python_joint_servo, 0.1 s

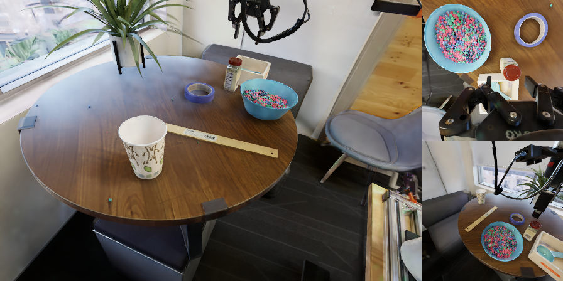R joints -6 27 -11 -68 6 96 65, 680 -160 181, 2 2 -100, 99 13 2, 64. Camera 422 506 390, 33 -67 -66, -85 -52 10
arm.servo_j([-0.107, 0.473, -0.185, -1.191, 0.097, 1.675, 1.133])
arm.gripper.move(0.064)

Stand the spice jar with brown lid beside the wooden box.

arm.servo_j([-0.094, 0.432, -0.191, -1.256, 0.074, 1.691, 1.137])
